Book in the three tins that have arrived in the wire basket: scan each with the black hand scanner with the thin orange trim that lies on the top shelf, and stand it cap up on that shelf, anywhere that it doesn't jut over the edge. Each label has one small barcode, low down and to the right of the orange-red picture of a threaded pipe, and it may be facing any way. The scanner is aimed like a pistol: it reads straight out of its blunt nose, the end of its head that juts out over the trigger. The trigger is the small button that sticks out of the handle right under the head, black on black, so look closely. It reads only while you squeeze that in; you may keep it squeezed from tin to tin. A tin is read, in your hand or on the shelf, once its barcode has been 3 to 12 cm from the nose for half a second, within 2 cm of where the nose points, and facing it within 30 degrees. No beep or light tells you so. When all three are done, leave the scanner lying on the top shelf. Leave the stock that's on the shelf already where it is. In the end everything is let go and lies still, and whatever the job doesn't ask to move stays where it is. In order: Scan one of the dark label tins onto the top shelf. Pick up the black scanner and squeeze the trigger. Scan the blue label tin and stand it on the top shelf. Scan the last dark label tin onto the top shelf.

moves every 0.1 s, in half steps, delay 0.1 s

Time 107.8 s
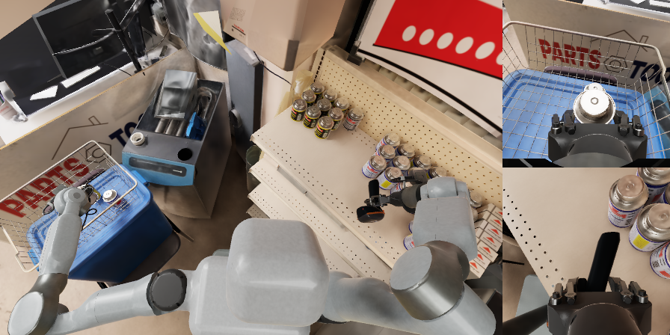C562 R611721332484594529598512513054e571606248 L314760354453577543558489581065e361694234

R491472511506496501490 L573470518513518491490
R493482507 L549480511509512495490
R491484511506496501490 L549482511509512495490e506486481
R484480518508494501490 L561480512511516493490e507484475
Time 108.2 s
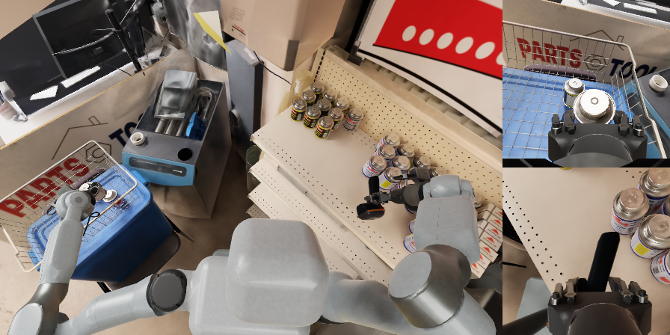C562 R609718333483593532598512516054e570606246 L323756356460576552564482575065e362694229

R480476522510492501490 L573476514511520493490
R486484515508496501490e510504477 L550486507507512495490
R484488514508496503490e515506475 L550486507509512495490
R480490520510494503490 L563480511513516493490
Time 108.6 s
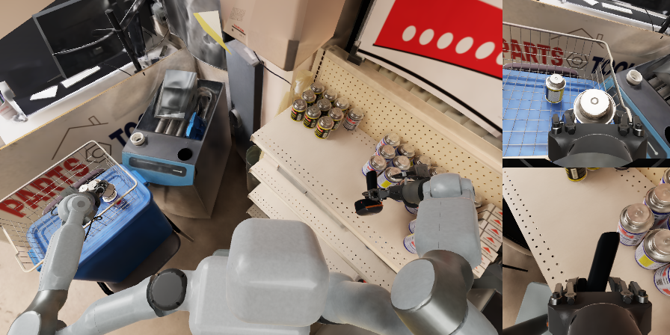C562 R606714337481591536597512520054e571606243 L334752359469573561570474567065e364693225

R475490524512492503490 L575480514513520493490
R484494514508494501490 L552488507506514497490
R485494512508496501490 L552490507508514497490e505488486
R482494518510494501490e520508478 L561484510513516495490e508486481
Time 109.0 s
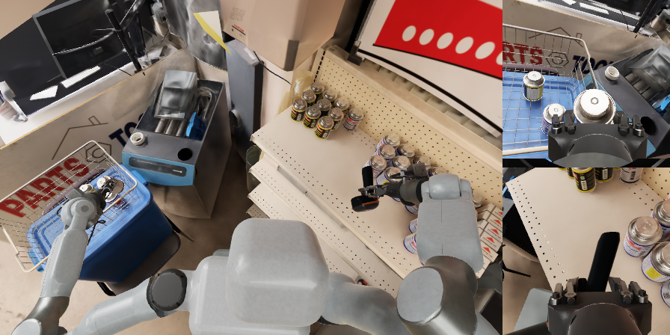C562 R602712341479588542596511525054e573607239 L347748362480568571577466554065e365693221

R476494522512492503490e527510475 L575484512513518493490
R482496516508494503490 L552490507509512495490
R482498514508496501490 L552490505509514495490
R480496520510494501490 L561486509511516495490
